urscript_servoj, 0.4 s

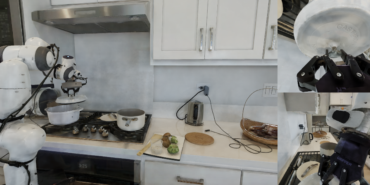R joints 36 5 23 -110 13 144 -30, 345 606 246, 11 51 -85, -98 19 -2, 38. Camera 53 -810 489, 55 82 -16, 83 -55 0
servoj([0.6351, 0.0848, 0.3930, -1.9266, 0.2182, 2.5088, -0.5256])
rq_move(145)

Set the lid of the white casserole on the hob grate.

servoj([0.6233, 0.5220, 0.3354, -1.3259, 0.1149, 2.2964, -0.5960])
rq_move(253)
